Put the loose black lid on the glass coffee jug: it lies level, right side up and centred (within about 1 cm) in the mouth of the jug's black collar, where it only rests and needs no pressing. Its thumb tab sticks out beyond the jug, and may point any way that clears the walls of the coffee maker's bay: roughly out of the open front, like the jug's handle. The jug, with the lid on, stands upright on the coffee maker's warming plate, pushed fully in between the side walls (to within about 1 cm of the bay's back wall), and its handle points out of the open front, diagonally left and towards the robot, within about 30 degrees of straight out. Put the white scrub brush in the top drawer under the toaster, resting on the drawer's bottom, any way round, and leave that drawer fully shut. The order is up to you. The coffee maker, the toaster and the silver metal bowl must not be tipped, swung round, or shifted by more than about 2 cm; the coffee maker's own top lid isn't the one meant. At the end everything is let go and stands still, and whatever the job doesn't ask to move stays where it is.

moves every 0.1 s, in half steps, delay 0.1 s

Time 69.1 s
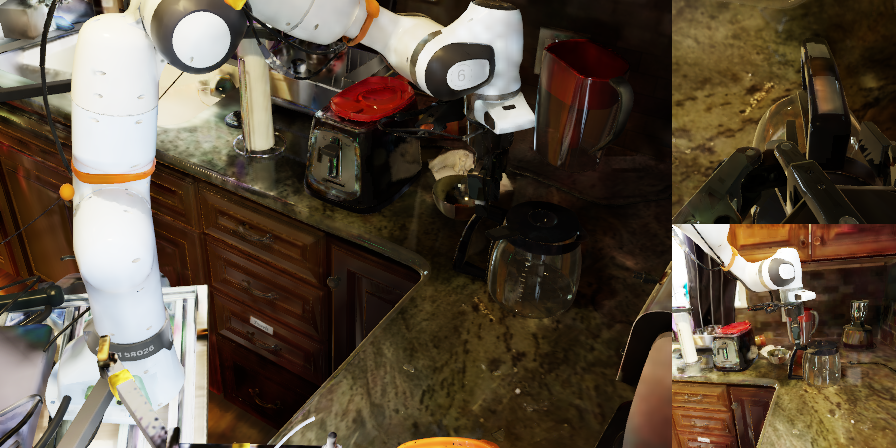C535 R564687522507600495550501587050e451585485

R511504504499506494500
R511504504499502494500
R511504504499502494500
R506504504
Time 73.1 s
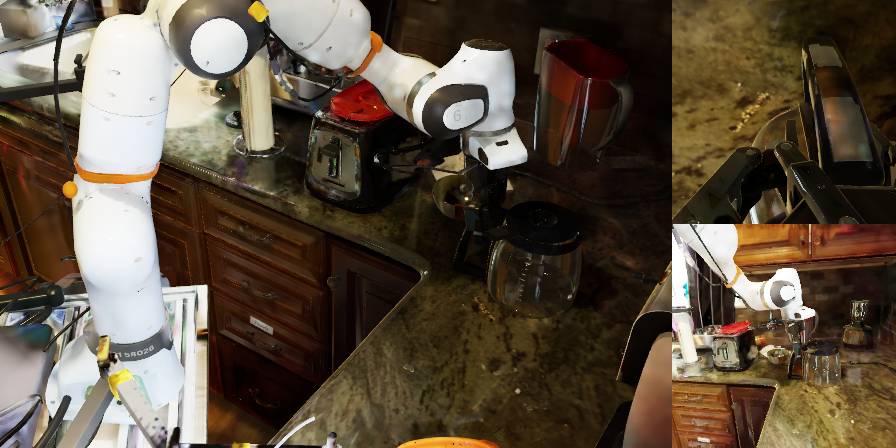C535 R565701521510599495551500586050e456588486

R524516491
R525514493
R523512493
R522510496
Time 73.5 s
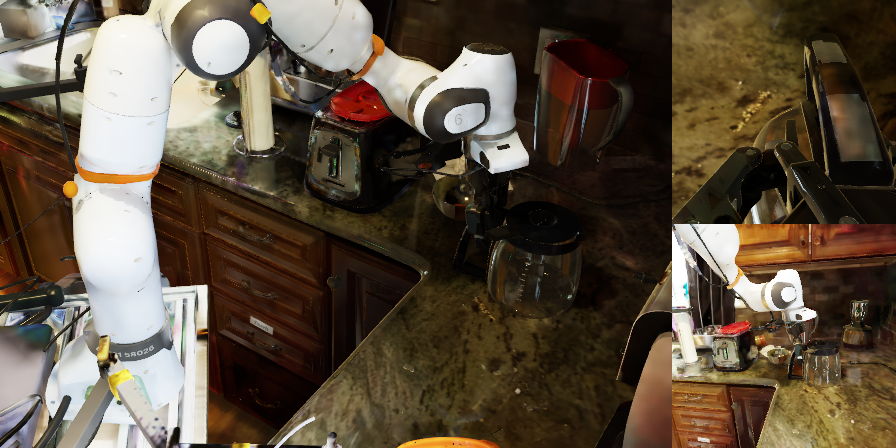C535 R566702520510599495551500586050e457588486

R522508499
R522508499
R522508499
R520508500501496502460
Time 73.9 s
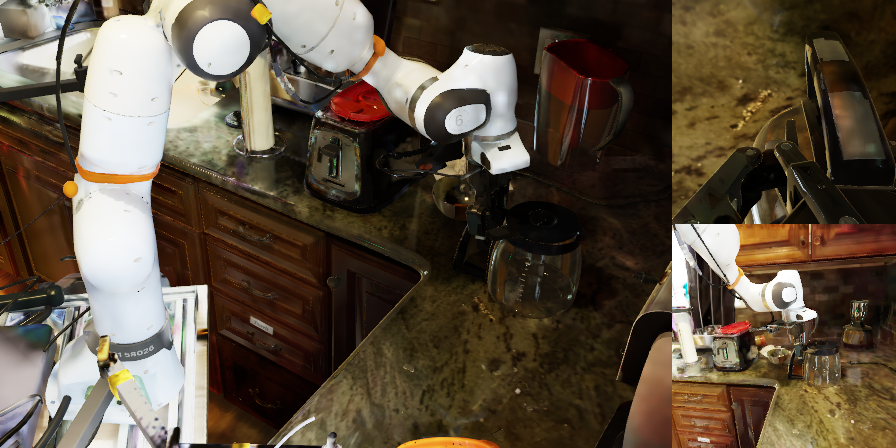C535 R567703519510599494550500586050e457589486

R516508501501498502460
R509504505501500502460
R502502504501500502465
R495502504501500502466
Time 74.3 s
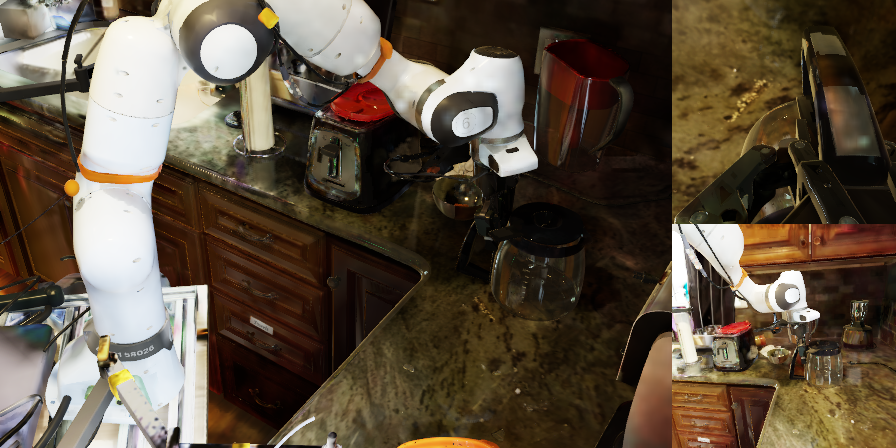C535 R570703519511599495549499587035e459590487

R493502503499500503466
R492502502499500503466
R492502502
R492502502
R492502502
R492502502
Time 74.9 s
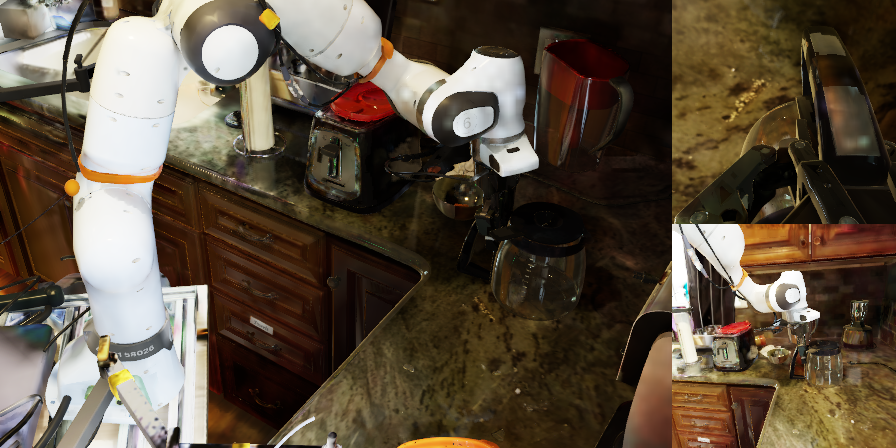C535 R570703519510599495549499587035e459590487

R494502501
R496502500
R496502497
R496502497
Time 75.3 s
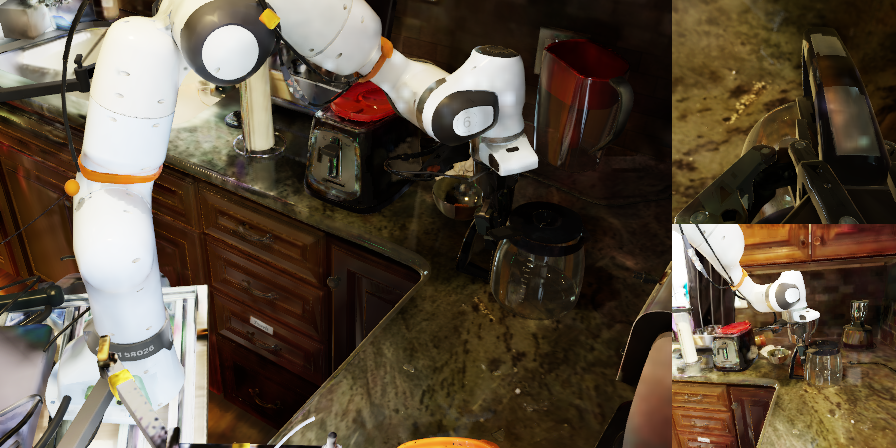C535 R569703520510599495549500587035e459590487

R497502499
R497502499
R497502499
R497502499
R497482499
R496462500
R497432499
R500402500
R500372482502502495490
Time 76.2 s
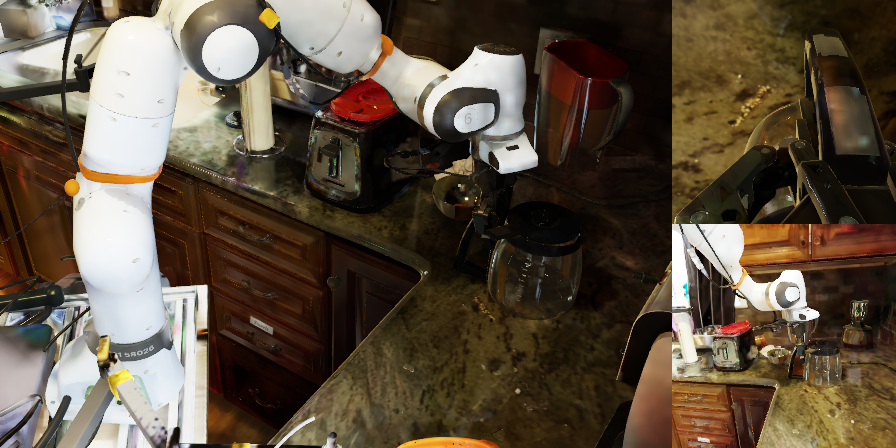C535 R568701519507600493549503587034e458589486

R501350464503502492490
R495370438504504489490
R491400416505504491490
R487432411505504491490
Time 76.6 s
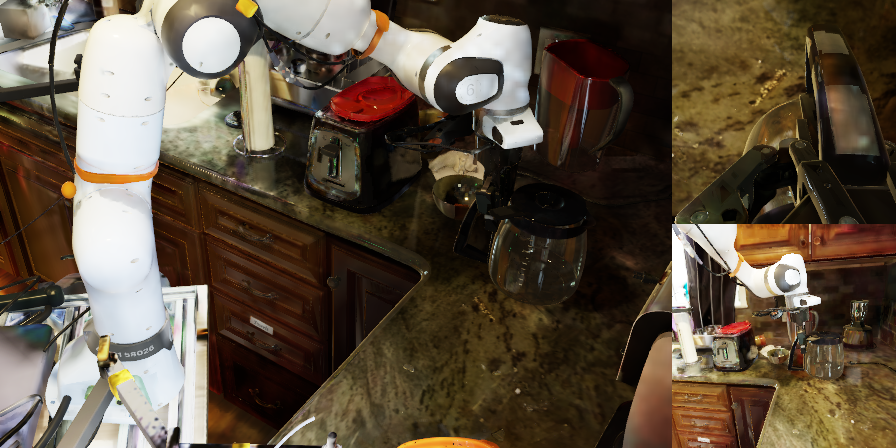C535 R567689514507599492551504586034e454587484

R480458406506504493490
R476468407506502493490
R477468414507502492490
R482464414506502490490
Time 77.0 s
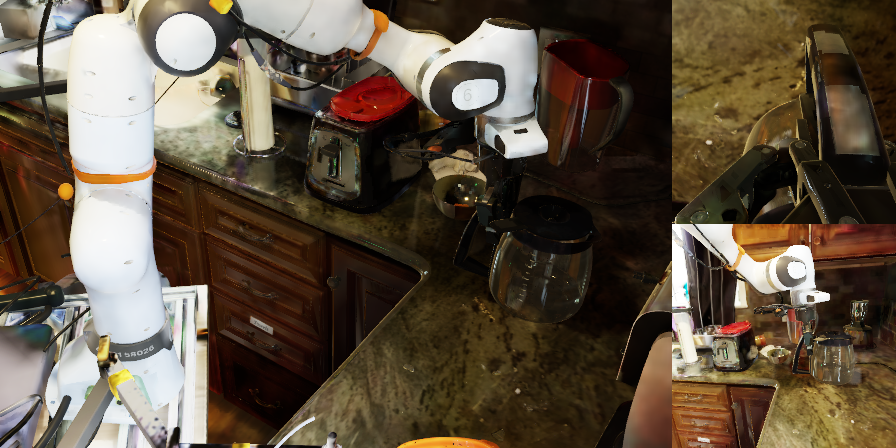C535 R564688498505599491553506584034e449584480

R483460413507502488490
R485460416507502486490
R486460414508504485490
R485462412508504483490
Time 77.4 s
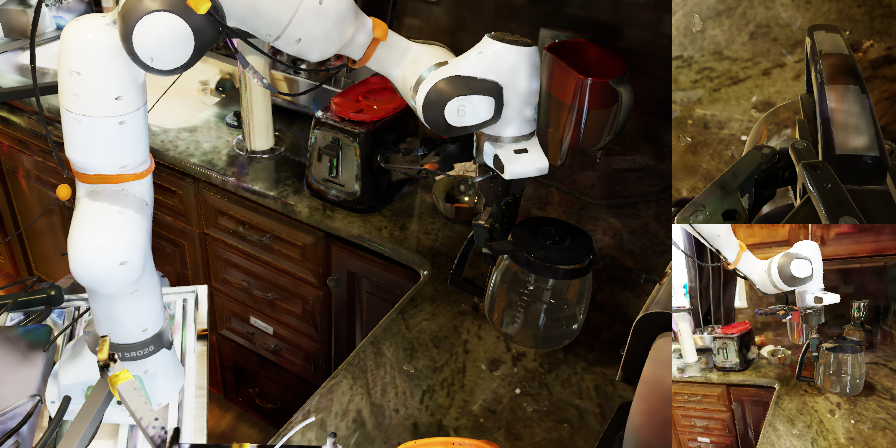C535 R561688487503599490555506583034e446583478

R487462416506502484490
R488464413506502484490
R488464413507502486490
R490464417506502484490
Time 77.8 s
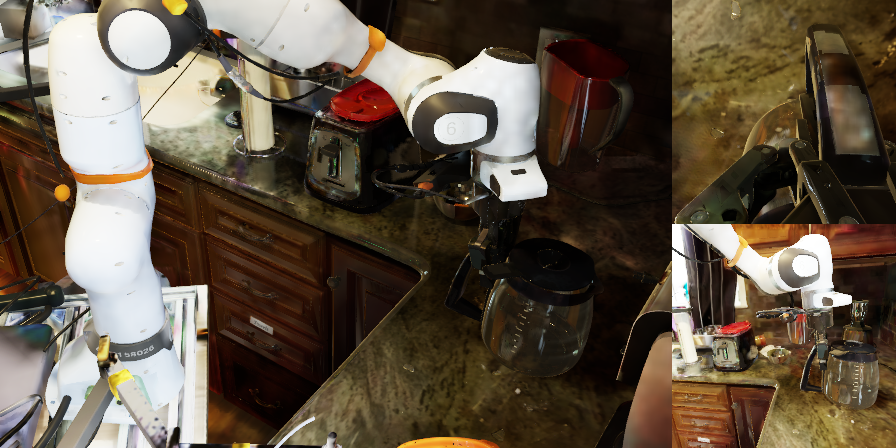C535 R558688473503600491557506582034e443581475

R495468418506502484490
R498470426506502484490
R503472437506502484490
R506472446506500484490
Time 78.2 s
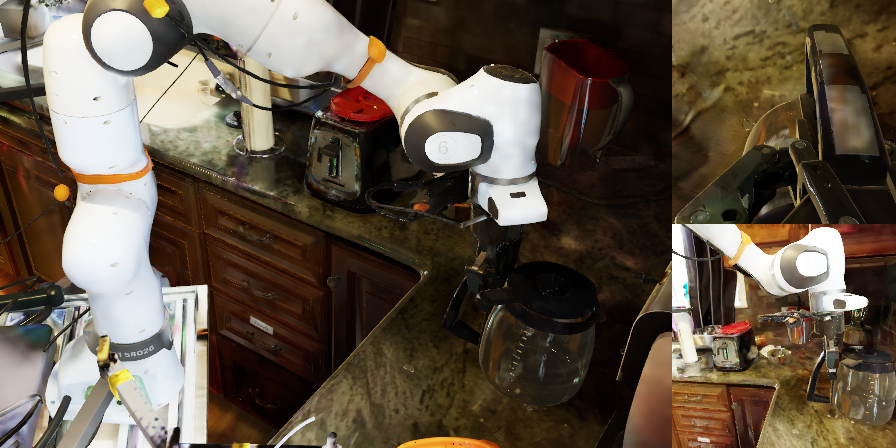C535 R556688460503600491559506581034e441581473

R510470464506500484490
R513470472506498484490
R515472475506498484490
R518474476503498483490
